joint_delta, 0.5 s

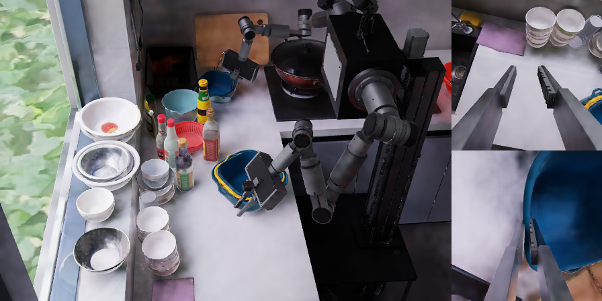R joints 123 -40 -113 -88 46 94 -46, 465 -528 77, 20 -12 -97, 82 -52 23, 6. L joints -110 -85 112 -143 6 129 -30, 516 412 296, 57 7 -82, 21 -98 6, 27. Torso joints 621. Base. Camera 626 1562 1569, -4 -74 -67, -100 6 0

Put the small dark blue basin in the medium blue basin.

R461524516454511497521494 L500500500500500500500501 B500500502
